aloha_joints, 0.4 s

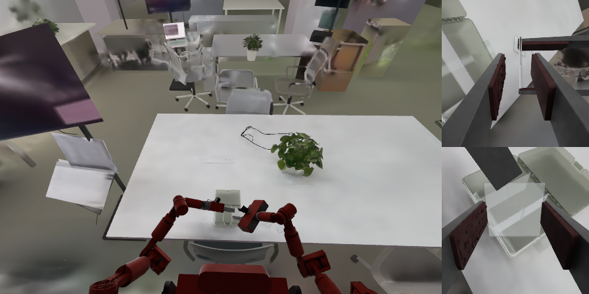R joints 139 -94 -109 -90 34 96 -21, 454 -44 128, 42 54 -73, 83 -56 6, 46. L joints -120 -96 126 -96 -48 75 -27, 465 -7 144, 14 -84 -53, -43 -53 73, 22. Camera -63 16 1156, 71 3 -71, 3 -100 -1
[-2.098, -1.679, 2.195, -1.677, -0.833, 1.303, -0.477, 0.23, 2.425, -1.632, -1.909, -1.577, 0.597, 1.667, -0.363, 0.49]

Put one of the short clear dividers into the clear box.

[-2.104, -1.691, 2.243, -1.619, -0.825, 1.237, -0.476, 0.00, 2.427, -1.632, -1.912, -1.575, 0.593, 1.668, -0.360, 0.43]
